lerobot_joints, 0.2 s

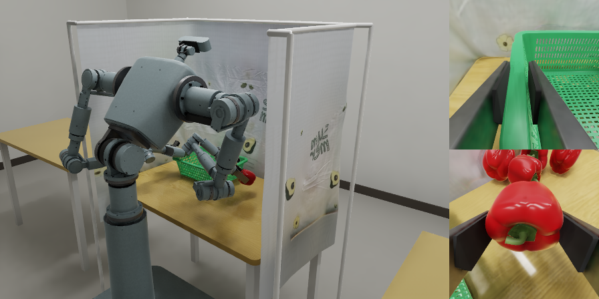R joints -45 112 -160 85 -55 -112 -86, 423 -91 96, 57 -43 -70, -63 -78 -4, 71. L joints 59 80 101 104 -152 22 -37, 462 340 106, 94 0 -35, 0 -100 1, 19. Camera -968 -1154 874, 72 61 -34, 65 -76 0
{"right_j1.pos": -44.7, "right_j2.pos": 111.6, "right_j3.pos": -159.5, "right_j4.pos": 84.5, "right_j5.pos": -55.4, "right_j6.pos": -111.5, "right_j7.pos": -86.5, "right_grip.pos": 81, "left_j1.pos": 59.4, "left_j2.pos": 80.4, "left_j3.pos": 101.5, "left_j4.pos": 104.3, "left_j5.pos": -152.5, "left_j6.pos": 21.8, "left_j7.pos": -36.8, "left_grip.pos": 22}

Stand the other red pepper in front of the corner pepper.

{"right_j1.pos": -42.8, "right_j2.pos": 115.5, "right_j3.pos": -157.6, "right_j4.pos": 88.4, "right_j5.pos": -50.0, "right_j6.pos": -112.5, "right_j7.pos": -90.8, "right_grip.pos": 59, "left_j1.pos": 59.4, "left_j2.pos": 80.4, "left_j3.pos": 101.5, "left_j4.pos": 104.2, "left_j5.pos": -152.3, "left_j6.pos": 22.0, "left_j7.pos": -36.7, "left_grip.pos": 16}
